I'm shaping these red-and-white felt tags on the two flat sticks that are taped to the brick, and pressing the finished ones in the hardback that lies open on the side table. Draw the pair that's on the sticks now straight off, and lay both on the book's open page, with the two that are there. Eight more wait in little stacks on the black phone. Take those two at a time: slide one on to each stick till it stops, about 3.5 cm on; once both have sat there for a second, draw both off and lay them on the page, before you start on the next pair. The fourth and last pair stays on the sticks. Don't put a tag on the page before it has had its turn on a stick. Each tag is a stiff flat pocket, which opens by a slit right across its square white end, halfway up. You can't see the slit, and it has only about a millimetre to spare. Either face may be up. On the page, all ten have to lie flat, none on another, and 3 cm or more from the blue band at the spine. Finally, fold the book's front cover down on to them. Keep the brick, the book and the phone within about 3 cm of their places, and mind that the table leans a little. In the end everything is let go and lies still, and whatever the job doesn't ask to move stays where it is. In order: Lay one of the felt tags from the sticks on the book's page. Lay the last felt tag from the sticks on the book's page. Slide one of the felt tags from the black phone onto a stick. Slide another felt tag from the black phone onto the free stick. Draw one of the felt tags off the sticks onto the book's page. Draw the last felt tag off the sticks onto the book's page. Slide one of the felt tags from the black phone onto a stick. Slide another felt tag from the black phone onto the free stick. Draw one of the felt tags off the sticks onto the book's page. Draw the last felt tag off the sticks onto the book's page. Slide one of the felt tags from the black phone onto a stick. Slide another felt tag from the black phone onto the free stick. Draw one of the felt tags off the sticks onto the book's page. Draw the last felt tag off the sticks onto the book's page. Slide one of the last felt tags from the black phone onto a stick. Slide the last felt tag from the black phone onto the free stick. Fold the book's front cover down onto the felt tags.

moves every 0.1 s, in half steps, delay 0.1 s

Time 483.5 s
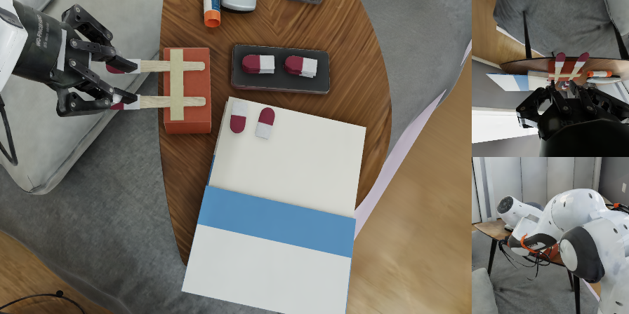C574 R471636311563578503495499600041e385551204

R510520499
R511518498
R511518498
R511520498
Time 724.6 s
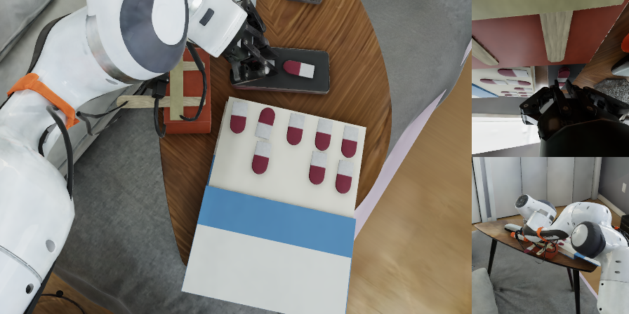C574 R522658332562579498504500600024e434586225

R498412496
R460402484499496502490
R422402473498494503490
R394432462497492505490
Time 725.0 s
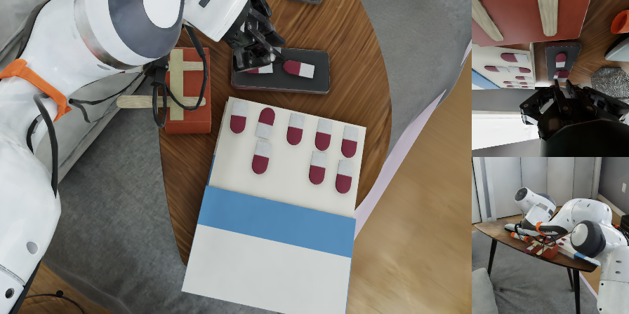C574 R522648332563577499504498600024e432584224

R381462448495492504490
R379488437493494503490
R405506440495498504490
R407512441
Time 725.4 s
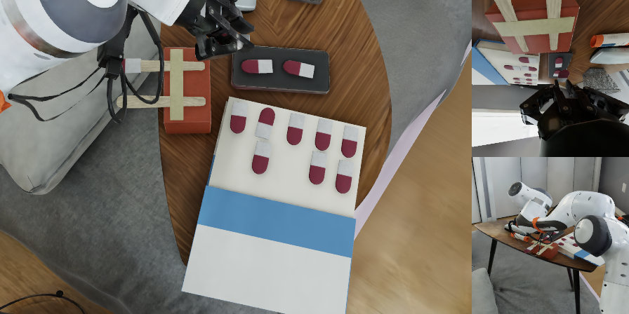C574 R509639330563578500501498600024e426574218

R405512445498496503490
R395512445
R412510452e449446450
R408508447e442444450
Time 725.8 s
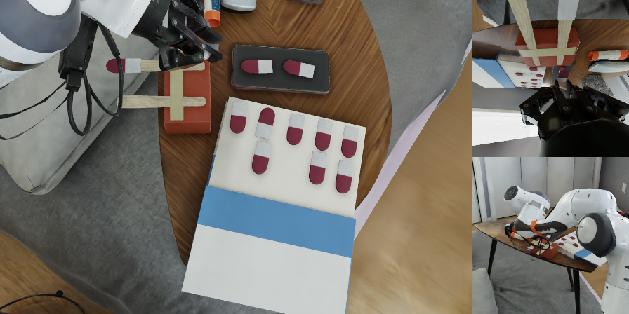C574 R498639327563578501500499600024e420567214

R405510445
R396514444499498504490
R416516450
R414514446
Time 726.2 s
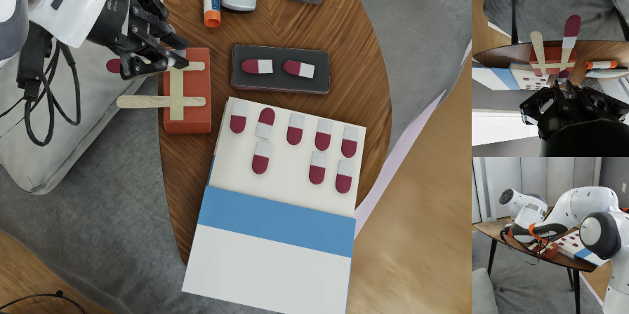C574 R486638323562578502499498600024e414561209

R410516444497498501490
R400518442
R419520445
R420520440
